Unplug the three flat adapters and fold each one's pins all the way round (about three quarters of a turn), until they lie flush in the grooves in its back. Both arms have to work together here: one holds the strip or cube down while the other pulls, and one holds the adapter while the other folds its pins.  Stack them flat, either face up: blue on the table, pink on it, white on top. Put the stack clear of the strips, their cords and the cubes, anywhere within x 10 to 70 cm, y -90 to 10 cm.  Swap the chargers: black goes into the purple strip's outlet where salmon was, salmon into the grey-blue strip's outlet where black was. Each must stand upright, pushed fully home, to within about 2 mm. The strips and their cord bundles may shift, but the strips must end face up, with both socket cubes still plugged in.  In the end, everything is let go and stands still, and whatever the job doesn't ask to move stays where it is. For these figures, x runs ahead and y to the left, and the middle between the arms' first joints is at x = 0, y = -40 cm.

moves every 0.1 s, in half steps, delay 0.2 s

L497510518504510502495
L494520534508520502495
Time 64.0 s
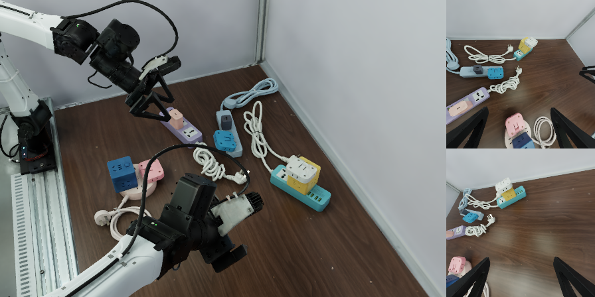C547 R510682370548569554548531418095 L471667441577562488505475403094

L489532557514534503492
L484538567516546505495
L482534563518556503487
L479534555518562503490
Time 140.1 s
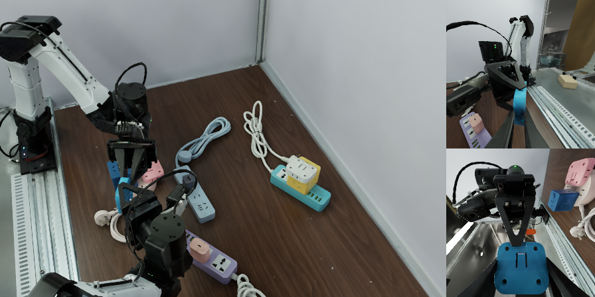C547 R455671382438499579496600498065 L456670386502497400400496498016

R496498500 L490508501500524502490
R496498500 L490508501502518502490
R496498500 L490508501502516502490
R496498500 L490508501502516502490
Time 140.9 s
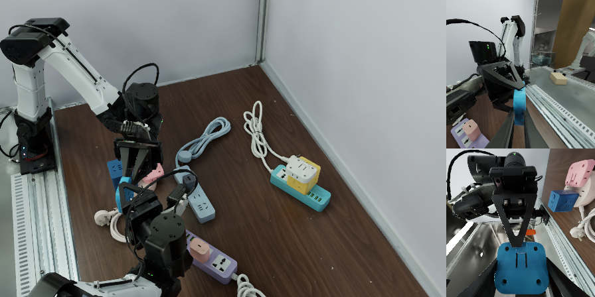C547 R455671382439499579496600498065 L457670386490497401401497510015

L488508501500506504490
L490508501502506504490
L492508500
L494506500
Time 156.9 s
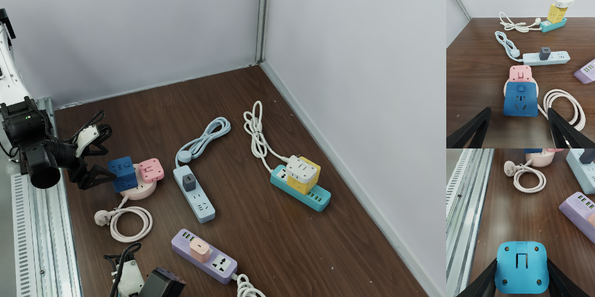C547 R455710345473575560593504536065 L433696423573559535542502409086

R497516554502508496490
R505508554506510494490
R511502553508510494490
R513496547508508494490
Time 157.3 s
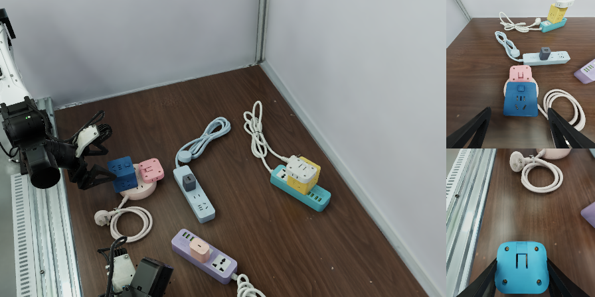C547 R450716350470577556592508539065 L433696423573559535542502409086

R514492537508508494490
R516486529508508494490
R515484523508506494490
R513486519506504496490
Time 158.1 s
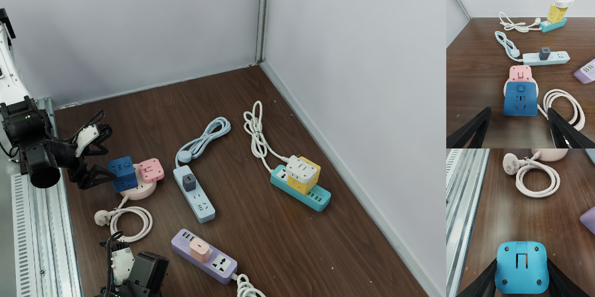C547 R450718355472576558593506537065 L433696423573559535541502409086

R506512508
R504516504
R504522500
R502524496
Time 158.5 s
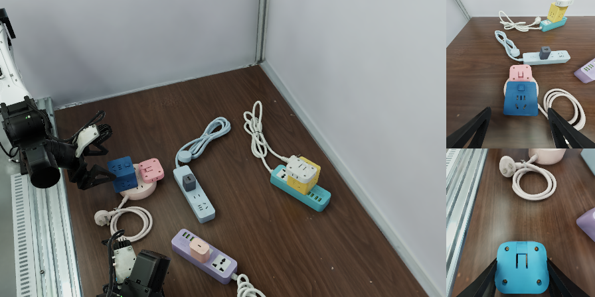C547 R451719357473575560593504536065 L433696423573559535541502409086

R502526494
R499522490
R499518490
R499514490
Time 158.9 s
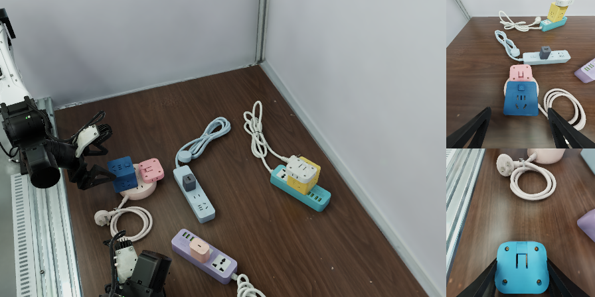C547 R451720358473575561593503536065 L433696423573559535541502409086

R499514488
R497514488
R497516486
R497514488
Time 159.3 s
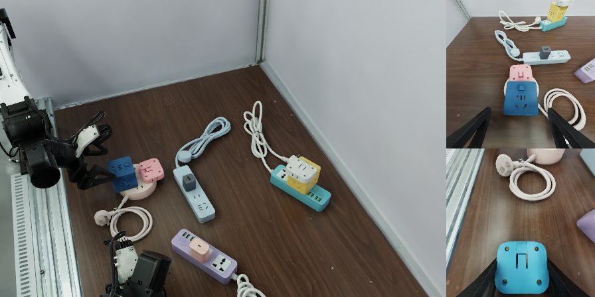C547 R451721358474574562593503536065 L433696423573559535541502409086

R500508494
R500506494
R500506494
R500506492
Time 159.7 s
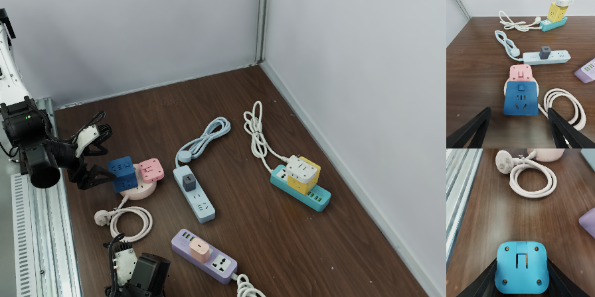C547 R451721357474574562593502536065 L433696423573559535541502409086

R500506494
R500506494
R500506494
R500506494
R500506494
R500506494
R500506494
R500506494
R500506494
R500506494
R500506494
R498506494
R498506494
R498504494
R500490508504500500520
R501476520512498499520
R504460534520496497520
R505444546528494496500
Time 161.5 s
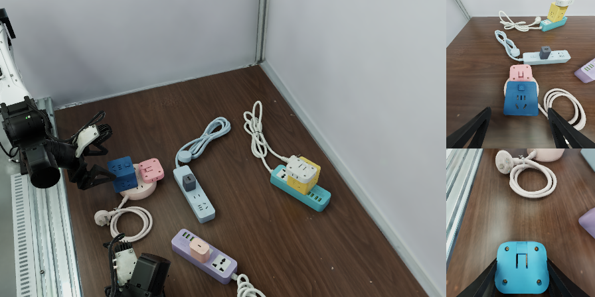C547 R451721357475574562593502536074 L433696423573559535541502409086

R508424536528494496500
R514404525528494496500
R522378535528488498500
R527360546528482500500
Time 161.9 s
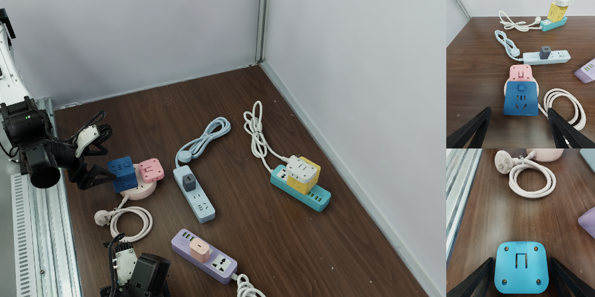C547 R451721357475574562594502535084 L433696423573559535541502409086

R525374555526478500500
R522388569522470503500 L492488496
R517408575518464505500 L484478493
R517418583516462507500 L479470491
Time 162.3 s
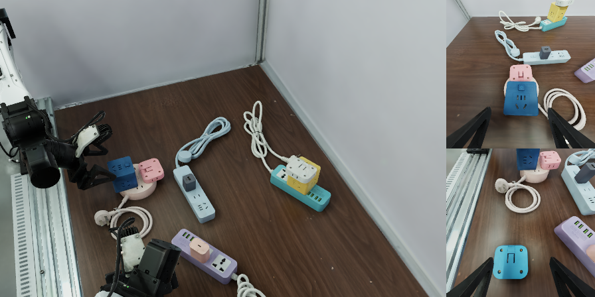C547 R456709361473571565593501537084 L433696423573559535541502409086

R522420591520460507500 L487472491
R522420591521458509500 L500476494494496498500
R521422587523460509500 L506484500494494498500
R519428583523460509505 L512494501494496498500
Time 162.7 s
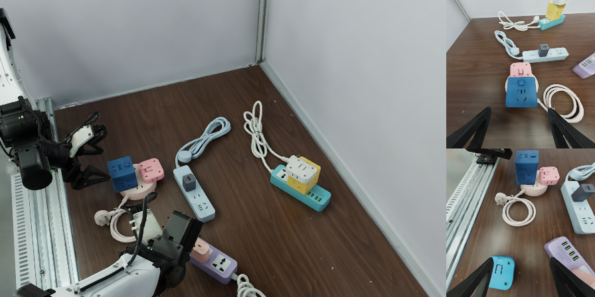C547 R460703371463571560588506547084 L430695422573560534539505408086

R514436569521462509505 L516500501494496498500
R510440562521466509500 L520506503494496498500
R509444554521470509500 L518510503
R507444544522474507500 L514512503
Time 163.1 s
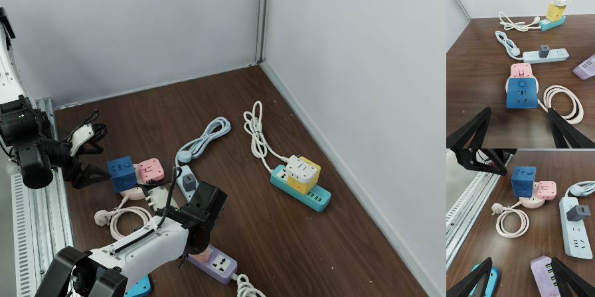C547 R464700382452569554580510559088 L431694422573560534540504409086

R504444534522480505500 L512508499
R504444532522482505500 L508504498
R504444530522484505500 L506502498
R508444538524486505500 L504502500
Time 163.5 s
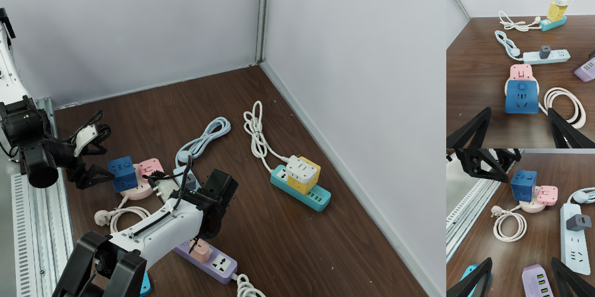C547 R465700386445568549575512565088 L432696423573559534541503409086

R508448538524486505500 L504502502
R510448535524486505500 L504502502
R510446537524486505500
R508446532524488505500
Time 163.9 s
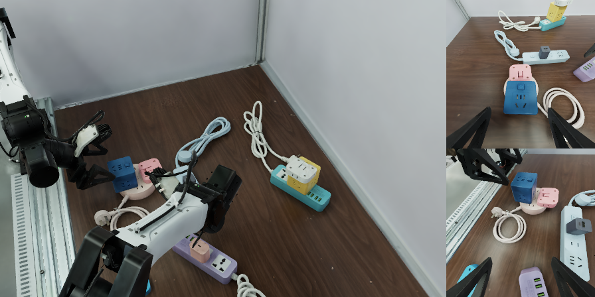C547 R466700388443567547572514568088 L433696423573560534541502409086

R506446526524490503500
R503446520524492503500
R503446520524492503500
R505444522524492503500
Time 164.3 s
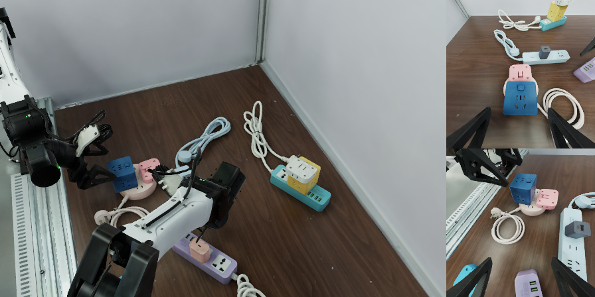C547 R466700390441566546570515570088 L433696423572560534541502409086

R505444522526494502500
R505450522524494503500
R501466514516496503500
R499474512512496501500
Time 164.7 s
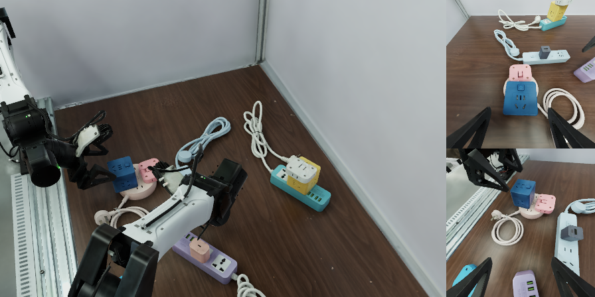C547 R467697391440564548569512571088 L433696423572560534541502409086

R499482510508498500500
R498492504
hold
hold
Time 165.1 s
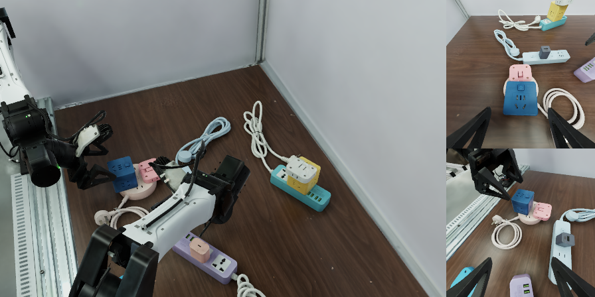C547 R467693392438560550568509573088 L433696423572560534541502409086

hold
hold
hold
hold
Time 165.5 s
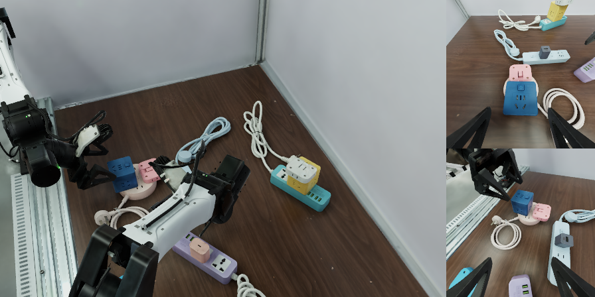C547 R467693392438560551568508573088 L433696423572560534541502409086

hold
R500502496
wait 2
L510514503500500496500
L520528505498500494500
L531538508498500494500
L538538504496500492500
L542534497496502494500
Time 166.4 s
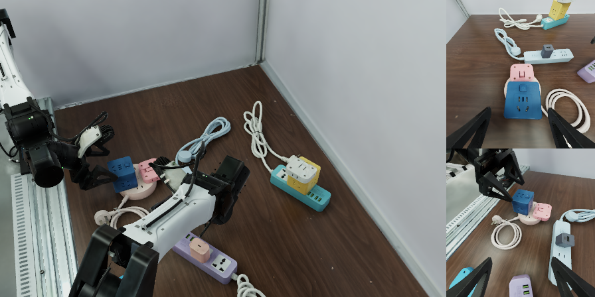C547 R467693392438560551568508573088 L434699424572560535542502409086

L542536493498504494500
L529528490
L519518485
L511508483
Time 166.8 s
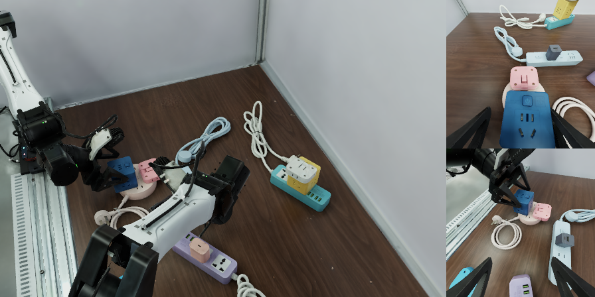C547 R467693392438560551568508573088 L438704427573559535543501410086

L507504486
L505506490498502500480
L504506492498502502480
L502506492500502502486
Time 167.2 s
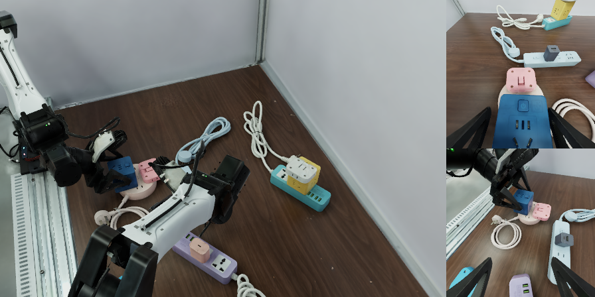C547 R467693392439560551568508573088 L440705426574558534542499409083

L502504494
L502502496
L502498496
L502496496
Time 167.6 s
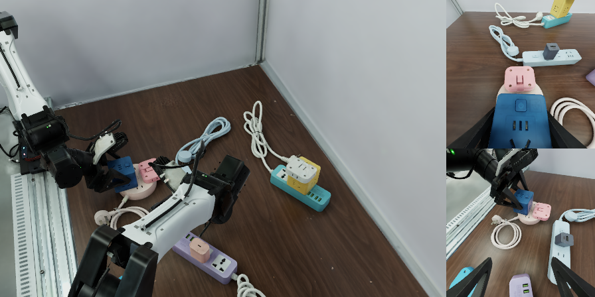C547 R467693392439560551568508573088 L440706426574558533541500409067

L502496498
L502496498498500498460
L502496498498500498460
L500496498498500500460
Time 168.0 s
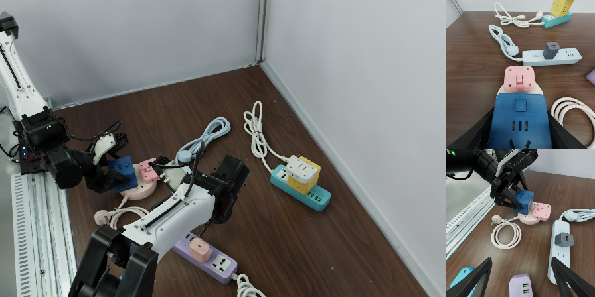C547 R467693392439560551568508573088 L440706426574559533541500409063

L500496498498500500460
L500496498498500500460
L500496498
L500496498
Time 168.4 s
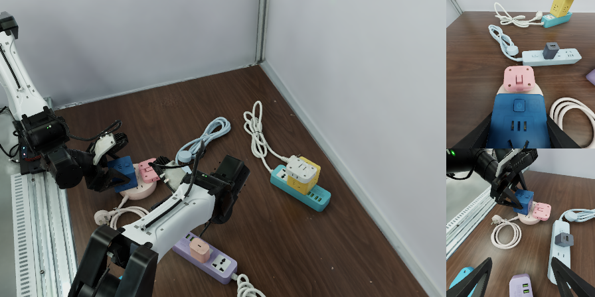C547 R467693392439560551568508573088 L440706426574559533541500409059

L500496498
hold
L504496492498512500490
L505496486498524500490
L507498482498536498490
L511498479500544496490
L513498475500548496490
L516498467498552496490
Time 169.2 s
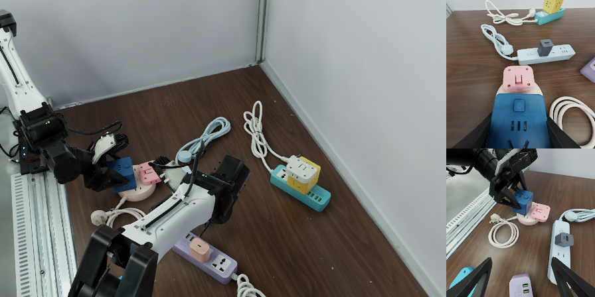C547 R467693392439560551568508573088 L440706425576560526532500405059

L516498461498554496490
L514498459498554496490
L511498457498556496490
L509498457496558496490
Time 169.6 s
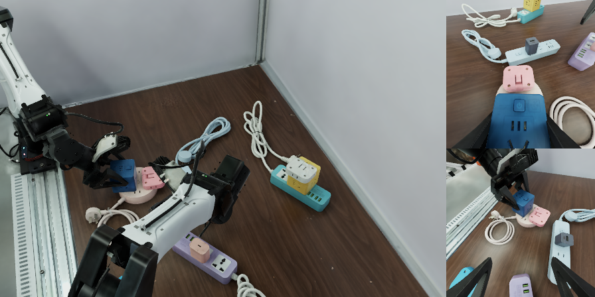C547 R467693392439560551568508573088 L442706423579561510511501401059

L507498457496558496490
L505500456496560496490
L503500454496560496490
L501500452494562496490
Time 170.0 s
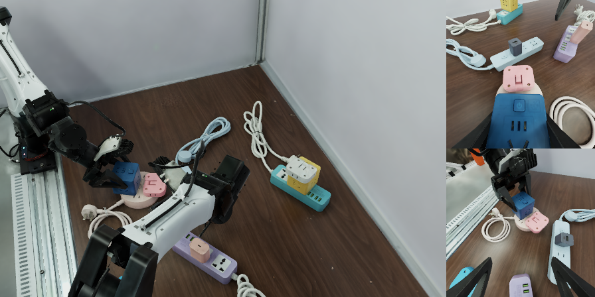C547 R467693392439560551568508573088 L444706421579561492490501401059

R494518496506490504500 L499500452494562496490
R486536495513480509500 L495500452494562496490
R478552497517474513500 L491500452494558496490
R472564504517472517500 L489502455494552496490
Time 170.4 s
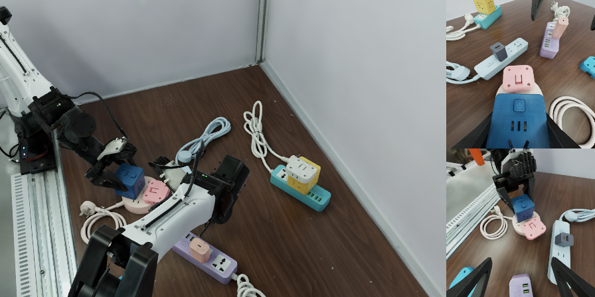C547 R467693392438560551567507574088 L447706418575561475468500405059

R474570506513474517500 L491502458494546498490
R478556505511480515500 L492502464494536498490
R481538511511486511500 L492500470494528498490
R485522517510490507500 L492500472494520498490
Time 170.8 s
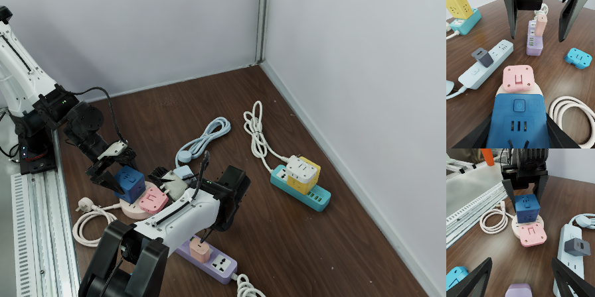C547 R465700391431555547559506580088 L447706415569561461451500413059

R487518521510494507500 L492500474494516500490
R489522523508494506500 L495500478494512500490
R487526525508494506500 L497500480494510500490
R485528525506494506500 L497500482494508500490
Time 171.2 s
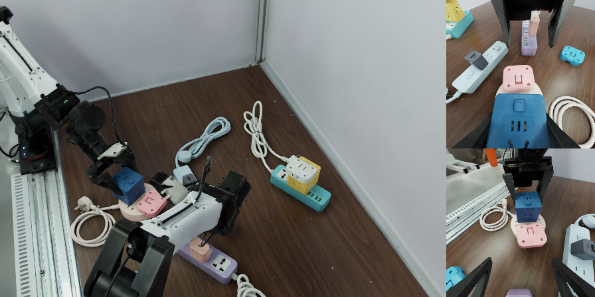C547 R464703392429553546557505582088 L447706414566561457446500416059

R484526527506494506500 L497500486494506500490
R485518525506496506500 L498500492
R489512523506496506500 L498500496
R491508521506496506500
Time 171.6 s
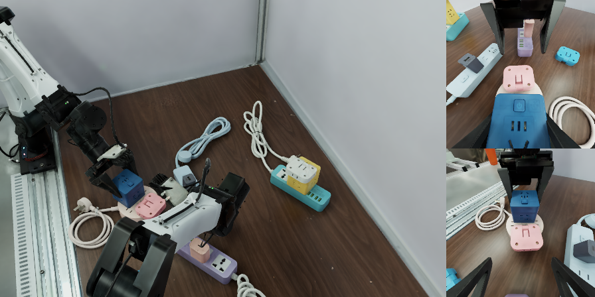C547 R463705393429553546556505582088 L447706412565560453442499418059

R491508517504496508500
R491508517504496508500
R491508517504496508500
R493506514504498506500
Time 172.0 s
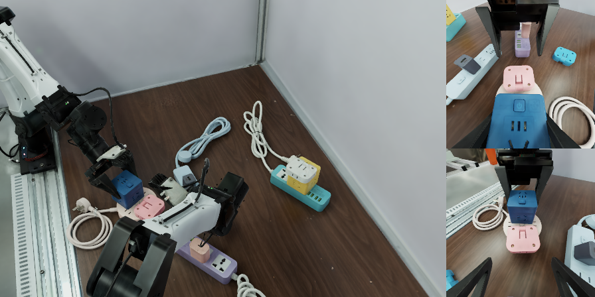C547 R463706393429553546556504583088 L447706412564560452441498419059

R493502508
R496496506
R500496502
hold
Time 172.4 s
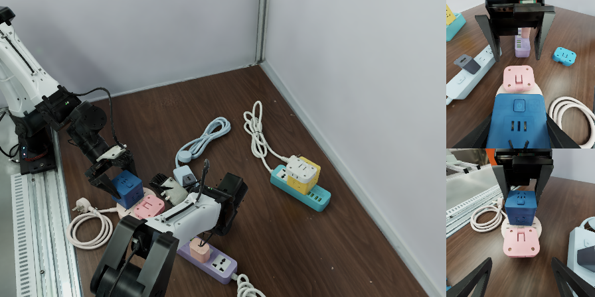C547 R462707395427550546555504583088 L447706412564560452441497419059

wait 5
R488506505500498498500
R479512511500496496500
R479512509
R473518512
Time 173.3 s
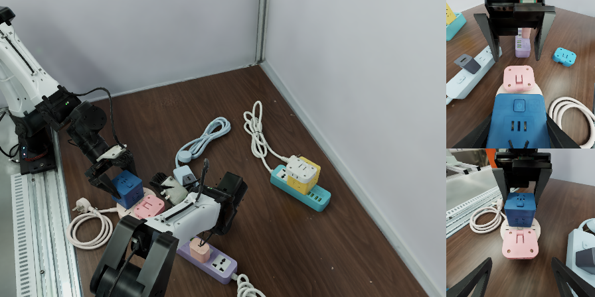C547 R462707396427549547555504583088 L447706412564560451442497419059

R477522511
R481526511
R484528507
R486530505494500498500
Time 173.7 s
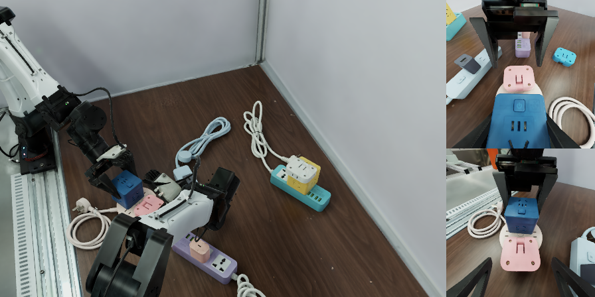C547 R458706398426549546553502585088 L447706412564559451442497419059

R486532503494500498500
R486536503492500498500
R484538505492502496500
R486536503492502496500
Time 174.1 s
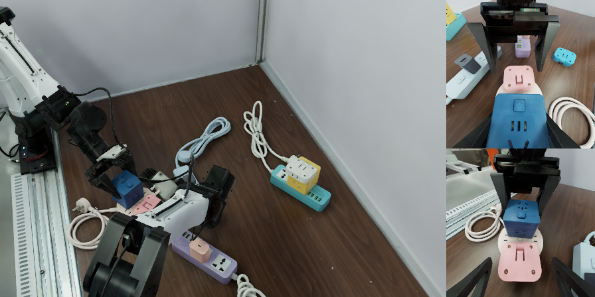C547 R456707400426548546553501585088 L447706412564559451442497419059

R492534498494502496500
R498532496494502496500
R502530494494502496500
R502528494492502496500
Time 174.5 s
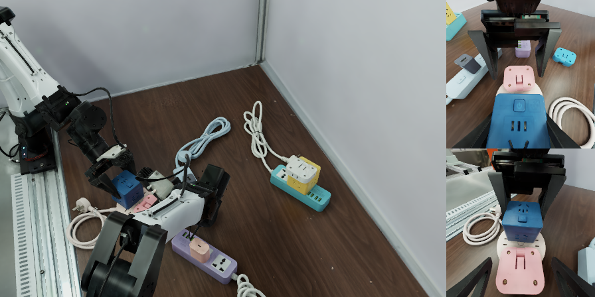C547 R454708401425548546553502585088 L447706412564559451442497419059

R502528494492502496500
R502528494492502496500
R502524494494502496500
R500516496
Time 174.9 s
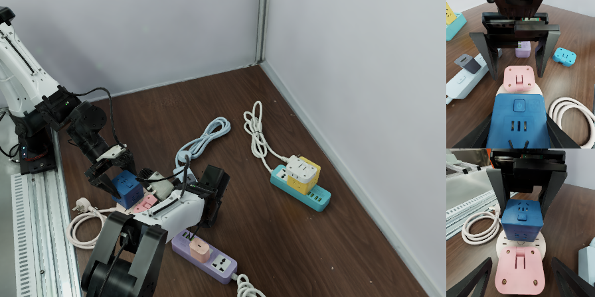C547 R454709401426549546553502585088 L447706412564559452442497419059

R500504500
R500498504
R500494504
R498494502
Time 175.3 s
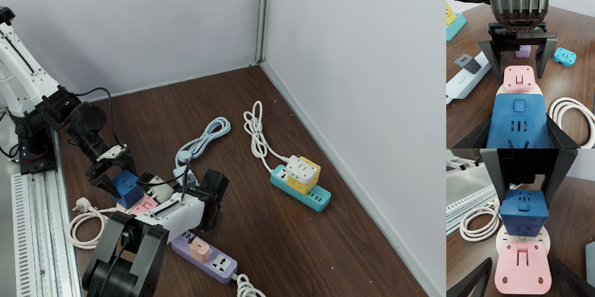C547 R454712400427551545554504584088 L447706412564559452442497419059

R500494502
R500494502
R500494502
R500494502
R500494502
R500494502
R500494502
R500496502
R500496502
R500496502
R500496502
R500496502
R500496502
R500496502502498500460
R500496502502498500460
R500496502502498500460 L492514504504500506490
R500496500500500502460 L485526509507500510490
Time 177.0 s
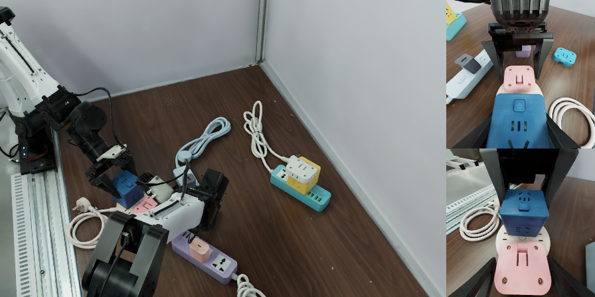C547 R454712400427551545554504584070 L447706412564560452442497419059

R500496500500500502460 L477538513509500515490
R500496500500500502460 L469550518511500519490
L469550518511500519490
L471550518511500519490
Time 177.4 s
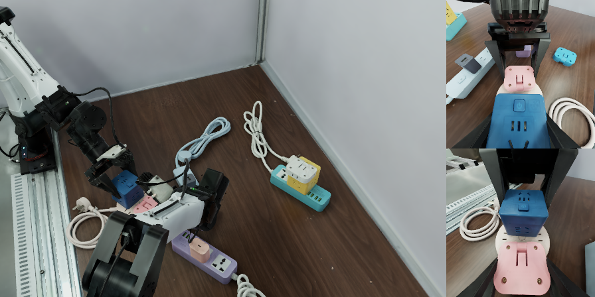C547 R454712400427552545554504584065 L447706412564560452442497419059

R498476504506498504490 L471550518511500519490
R496454508512496505490 L471550518511500519490
R498440508516496507490 L471550518513500519490
R499428510521494509490 L471550518513500519490
R499430510523494509490 L463560524515500523490
R499432510523494509490 L456572529518500529490
R499434510523494509490 L446582533520500533490
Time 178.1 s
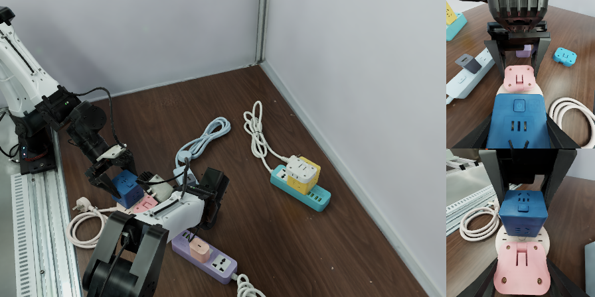C547 R454712400427552544554504584065 L447706412564559452442497419059

R499434510523494509490 L440592538522500537490
R497434510523494509490 L438596540524500539490
R497434510523494509490 L438594540524500539490
R496434508521494509490 L438594540524500539490
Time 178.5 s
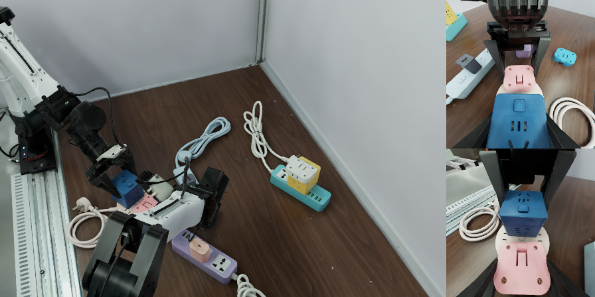C547 R454712400427552544554504584065 L447706412565559452442497419059

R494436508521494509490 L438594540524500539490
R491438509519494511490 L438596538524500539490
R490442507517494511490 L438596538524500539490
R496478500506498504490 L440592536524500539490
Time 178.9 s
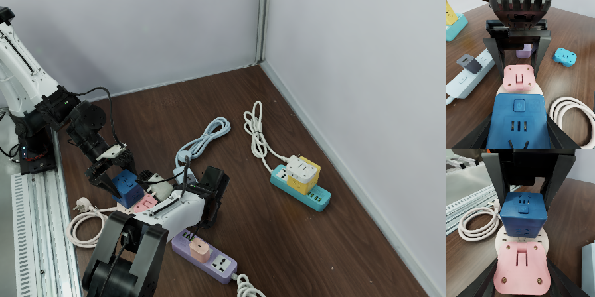C547 R454709401425549545552501585065 L447706412565559452442497419059

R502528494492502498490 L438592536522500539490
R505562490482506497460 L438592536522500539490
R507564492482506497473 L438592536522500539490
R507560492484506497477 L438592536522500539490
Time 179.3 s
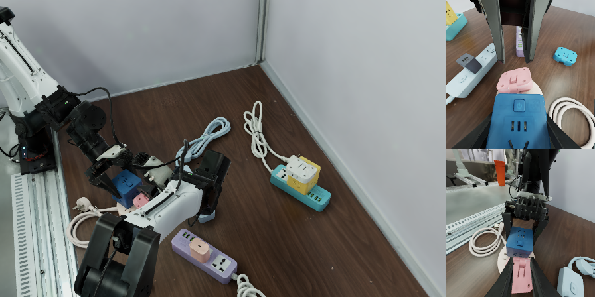C547 R452692402421536549548490587025 L447706412565559452442498419059

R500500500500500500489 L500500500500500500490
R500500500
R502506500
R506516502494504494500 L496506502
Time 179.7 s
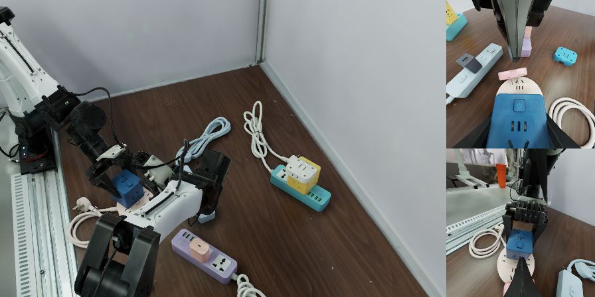C547 R452690402419533548548489587000 L447706412565559452442498419059

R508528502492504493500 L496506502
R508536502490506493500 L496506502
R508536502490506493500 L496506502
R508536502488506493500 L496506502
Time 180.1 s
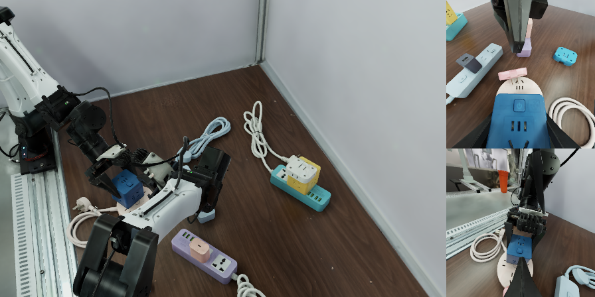C547 R451687402418530548546486588000 L447706412565559452442498419059

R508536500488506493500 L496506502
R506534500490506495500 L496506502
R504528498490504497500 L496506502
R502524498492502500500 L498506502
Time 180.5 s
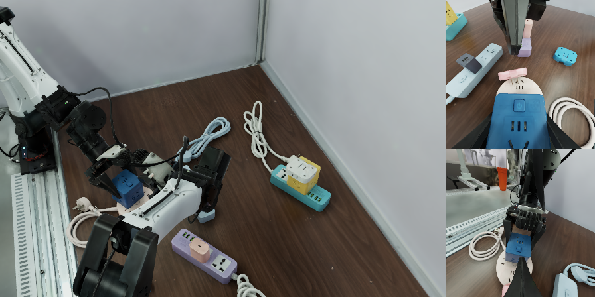C547 R452688403419533549547486587000 L447706412565559452442498419059

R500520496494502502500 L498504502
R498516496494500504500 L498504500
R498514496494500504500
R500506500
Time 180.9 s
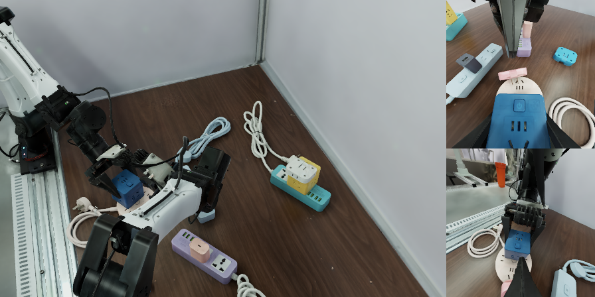C547 R452690403421535549548487587000 L447706412565559452442498419059

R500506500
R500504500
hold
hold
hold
